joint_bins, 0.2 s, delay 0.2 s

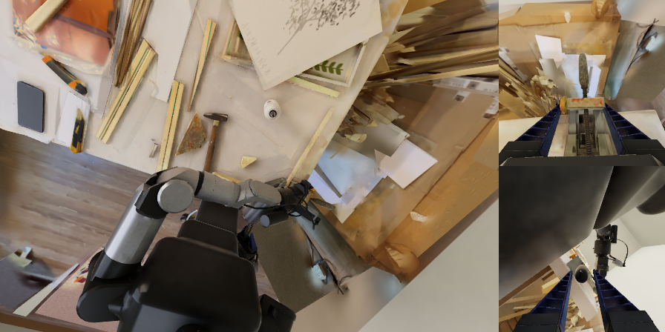R joints 45 -14 24 -50 -169 107 28, -9 -153 40, 89 39 24, 2 -56 83, 41. L joints -81 10 -87 -84 59 27 77, 238 -297 35, -3 -77 -63, -100 4 0, 78. Camera 571 96 769, -38 -17 -91, 39 -92 1

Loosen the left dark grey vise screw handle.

128 128 129 127 128 128 127 98 128 128 128 128 128 128 128 124
